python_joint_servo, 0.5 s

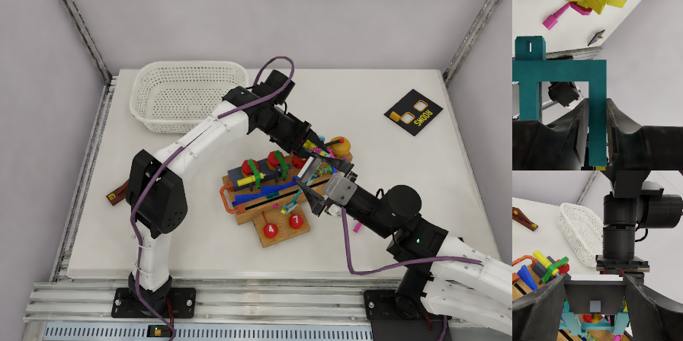R joints 54 44 30 20 -1 -34, 207 -47 299, 56 82 11, 65 -52 55, 62. L joints -39 113 107 -51 34 -86, 295 -90 224, -1 -72 -69, 61 -55 57, 18. Camera -182 46 958, 50 1 -86, 1 -100 -1
right.servo_j([0.937, 0.760, 0.532, 0.349, -0.021, -0.588])
right.gripper.move(0.062)
left.servo_j([-0.681, 1.975, 1.870, -0.899, 0.593, -1.508])
left.gripper.move(0.018)

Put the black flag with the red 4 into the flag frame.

right.servo_j([0.901, 0.760, 0.480, 0.396, -0.049, -0.585])
right.gripper.move(0.048)
left.servo_j([-0.683, 1.980, 1.878, -0.907, 0.601, -1.504])
left.gripper.move(0.004)
